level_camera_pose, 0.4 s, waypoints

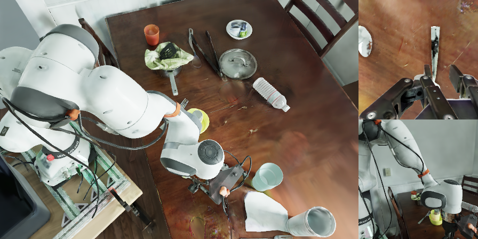R 86 1014 239, 0 100 1, -63 1 -77, 32. Camera 1088, 0 90 44, 100 0 0
R521753310500600501437501423032

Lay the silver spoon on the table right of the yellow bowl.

R523755309500600500437500422032
